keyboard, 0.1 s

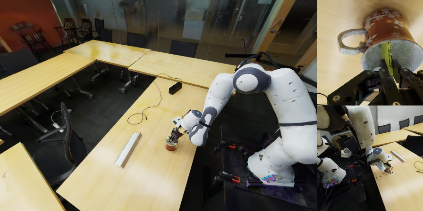R 78 888 518, -43 90 0, -6 -2 -100, 14. Camera 978, -1 70 71, 100 1 0

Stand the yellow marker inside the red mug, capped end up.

> x14
